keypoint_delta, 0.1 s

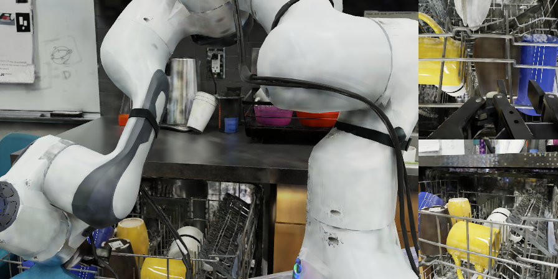R -232 425 773, 12 65 75, -99 0 17, 32. Camera 294, 0 23 97, 100 0 0

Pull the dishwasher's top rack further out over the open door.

R497461468543499494463499509
